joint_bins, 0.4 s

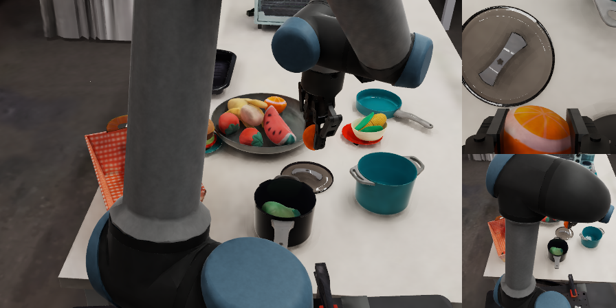R joints -199 -77 119 -134 -87 40, 520 -27 146, 6 4 -100, -85 -52 -7, 33. Camera -405 -55 737, 80 17 -57, 20 -98 0

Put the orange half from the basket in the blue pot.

104 141 112 135 124 104 0
